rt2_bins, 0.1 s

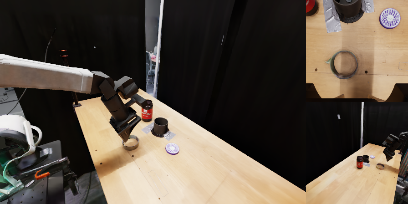R 437 60 107, 38 4 -92, 10 -99 0, 45. Camera 321 -329 480, 49 74 -47, 85 -53 5

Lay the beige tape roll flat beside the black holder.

0 128 128 127 128 129 128 103
